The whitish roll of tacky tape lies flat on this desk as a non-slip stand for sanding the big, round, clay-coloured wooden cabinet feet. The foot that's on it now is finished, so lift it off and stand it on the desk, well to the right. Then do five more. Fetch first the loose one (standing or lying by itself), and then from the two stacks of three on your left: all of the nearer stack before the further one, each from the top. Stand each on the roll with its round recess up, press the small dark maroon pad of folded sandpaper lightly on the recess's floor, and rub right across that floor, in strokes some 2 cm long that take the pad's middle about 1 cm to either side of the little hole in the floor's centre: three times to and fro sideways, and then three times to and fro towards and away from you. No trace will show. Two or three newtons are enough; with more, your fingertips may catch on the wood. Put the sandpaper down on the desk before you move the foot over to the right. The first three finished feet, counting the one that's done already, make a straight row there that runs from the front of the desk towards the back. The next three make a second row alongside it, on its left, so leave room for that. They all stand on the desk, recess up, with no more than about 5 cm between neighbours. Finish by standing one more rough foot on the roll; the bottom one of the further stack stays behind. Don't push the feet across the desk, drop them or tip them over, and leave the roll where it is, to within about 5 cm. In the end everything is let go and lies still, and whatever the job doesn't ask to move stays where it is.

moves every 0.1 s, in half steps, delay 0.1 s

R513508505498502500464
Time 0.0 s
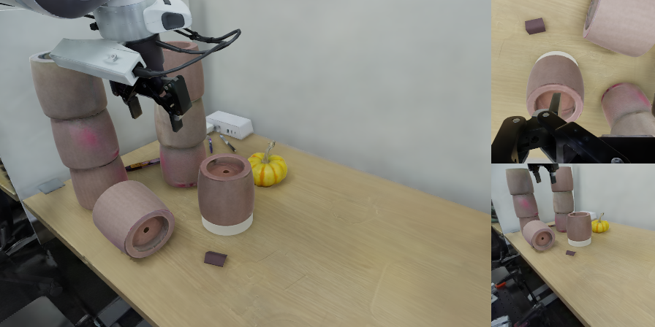C532 R458564386502598521411492545088e399486267

R527514509496504501464
R549526518494506501464
R570534526492508500480
R587536534490508500500
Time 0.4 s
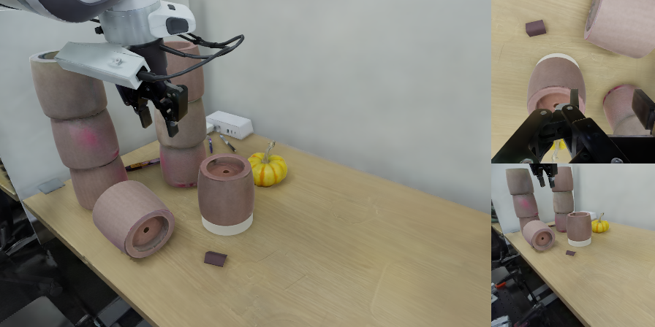C532 R459566386501598520411492545056e400486268

R597538538486508499500
R598538540486508499500
R600538540486508497500
R598538540486506497500
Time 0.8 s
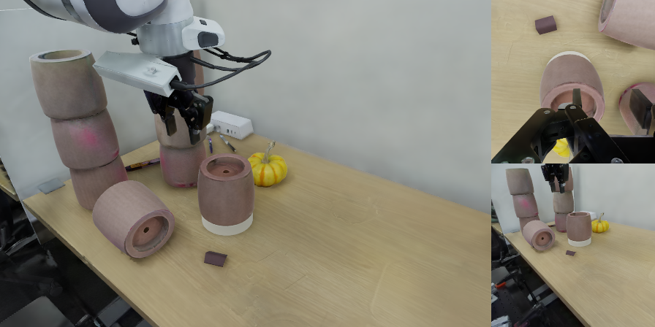C532 R470573390500599515414492550052e407483281

R597536538486506497500
R595536535486508497500
R595538535486508497500
R589540532488508498500
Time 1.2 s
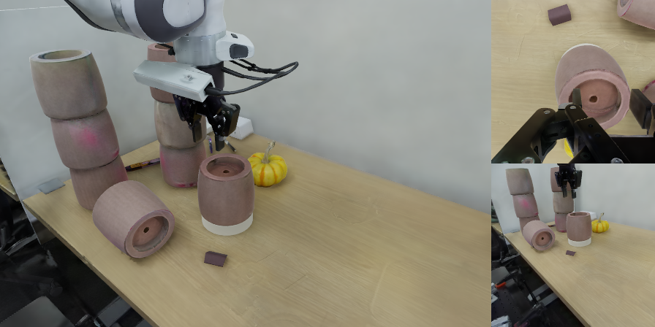C532 R481579395499600509416494554052e415482293

R580540528488508498500
R567532522490506498500
R554528517491506496500
R544524513491506496500
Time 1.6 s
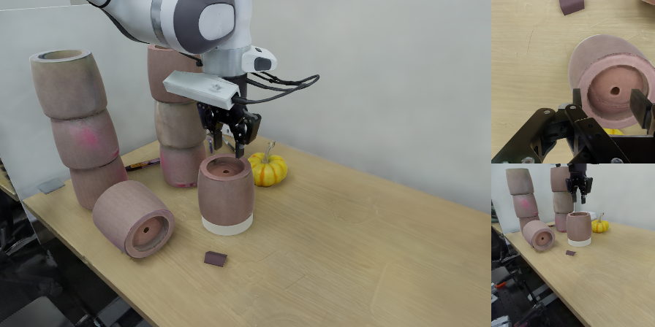C532 R490585398498600505418496556052e422484303

R537520509493506496500
R533516507493506496500
R531512506495504497500
R528508504495504495500
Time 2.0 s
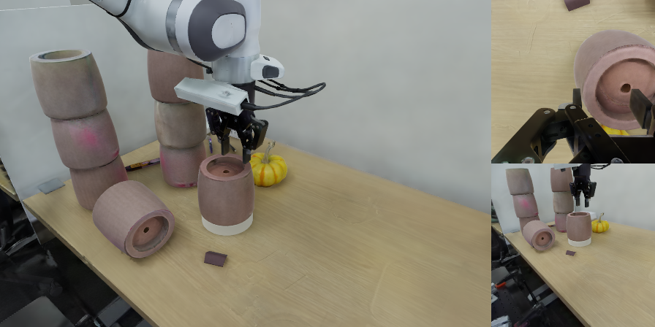C532 R494589400498600502418497558052e426485308

R524508503495504495500
R520510500495504495500
R518512500497504495500
R518510502497504495500
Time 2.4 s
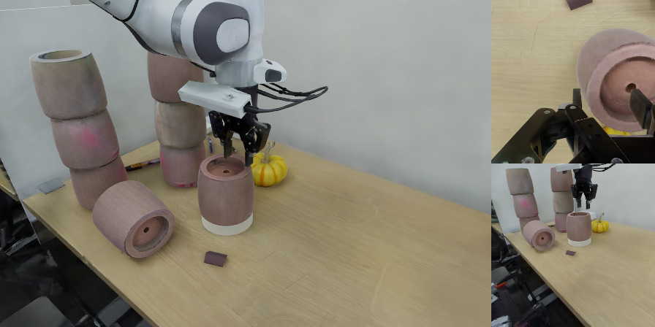C532 R495591400498600501419497558052e427486309

R518504502497504495500
R518500502499504496500
R518498502499504494500
R518496502499502494500
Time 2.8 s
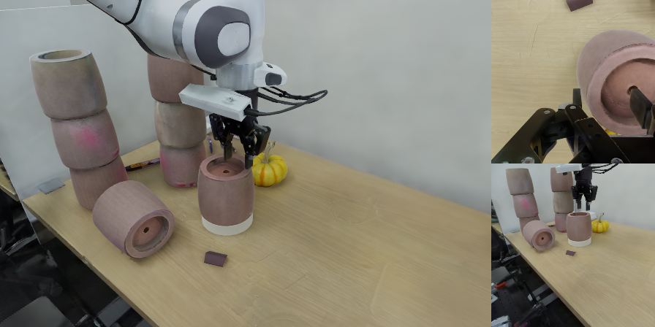C532 R495593400497600500419497558052e427486310

R518496502499502494500
R516498501
R510498502
R505500503
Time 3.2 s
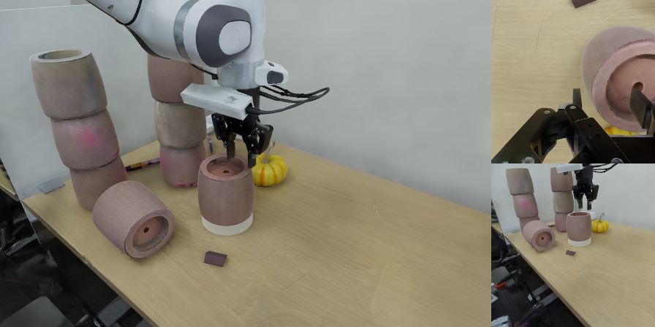C532 R497592400499600500419499559052e427486310

hold
hold
hold
hold
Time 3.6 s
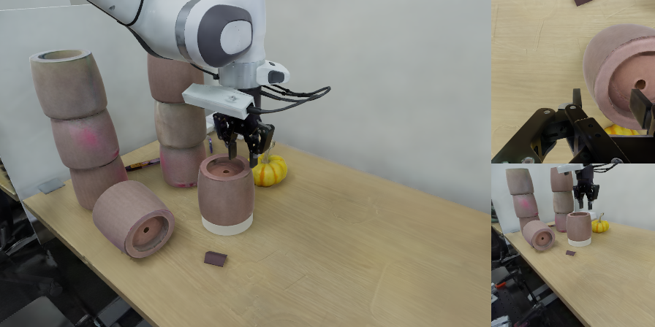C532 R497592400500600500419500559052e428486310

hold
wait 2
R500512500
R502524502
R504534503
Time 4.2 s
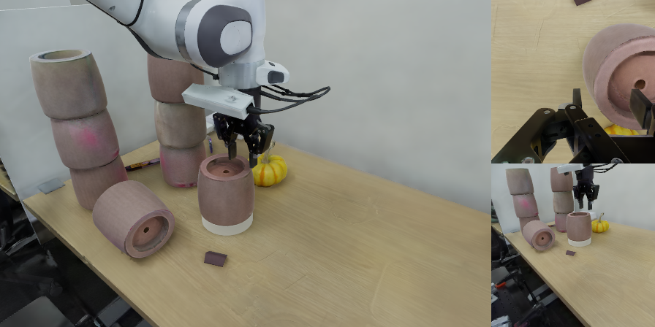C532 R497592400500600500419500559052e428486311

R502542502
R500542500
R498540498
R495534495
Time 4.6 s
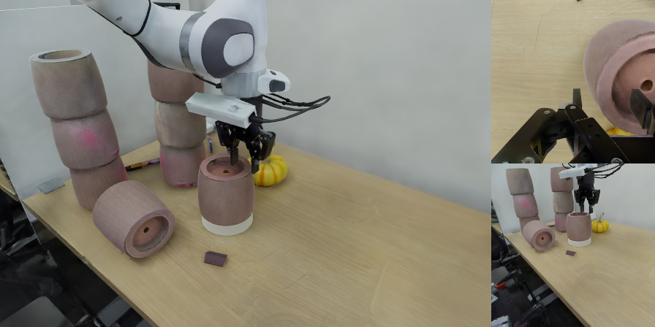C532 R498597401500600500419500559052e429487313

R493530495
R493526493
R493524493
R493518493
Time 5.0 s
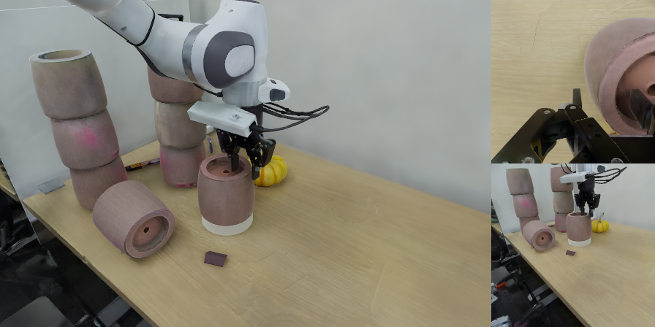C532 R498601402500600500419500559052e431488315

R493516493
R493514493
R491514492
R491516492
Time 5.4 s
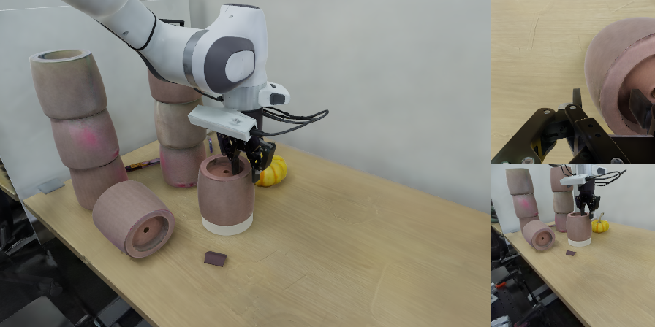C532 R499604402500600500419500559052e431488316

R491516492
R493514493
R493512493
R493510493
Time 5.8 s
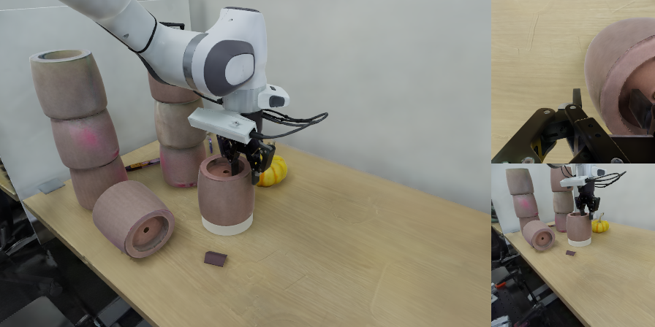C532 R498605402500600500419500559052e432489316

R493510493
R493510493
R493510493
R493510493
R493510493
R493510493
R495506493500496502488
R497500495500490502488
R496494497500484502476
R501492494500480502487
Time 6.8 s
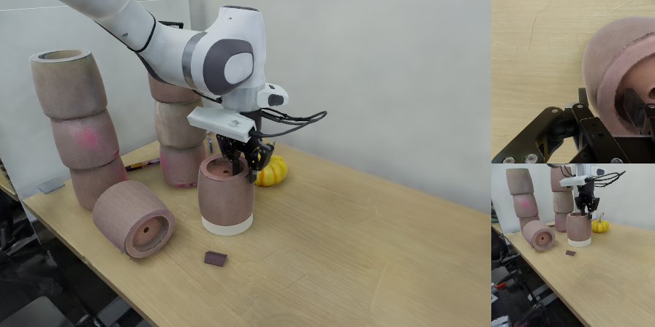C532 R498604403500600500419500558041e432489316

R504494493500482502460
R502496490500488502471
R500498490500492502472
R498498491500494502477
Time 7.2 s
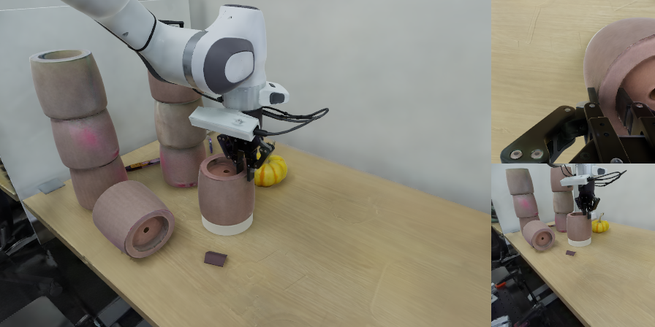C532 R499604403501600500416500554023e432489316

R498498491500494502477
R498498491500494502477
R498498491
R498498491
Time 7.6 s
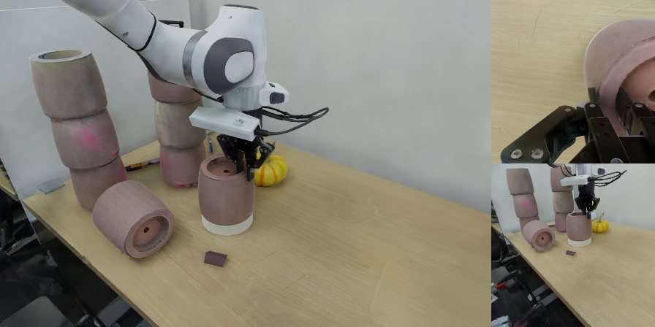C532 R499604403501600500415501552023e432489316

R498488491
R498478491
R498464491
R497450493
